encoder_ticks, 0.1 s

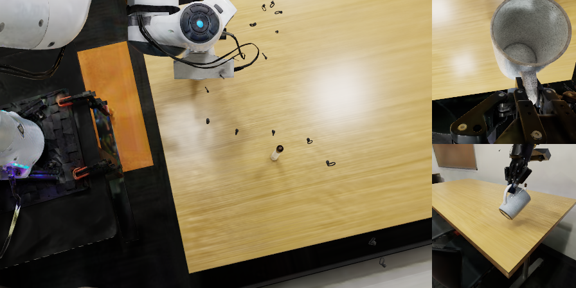R joints -25 10 30 -131 27 141 -93, 542 99 163, 6 37 -93, -97 25 3, 17. Camera 442 -394 1193, 6 21 -98, 96 -28 0
1759,2161,2386,562,2352,3654,989,17

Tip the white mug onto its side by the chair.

1734,2167,2425,556,2489,3623,791,0
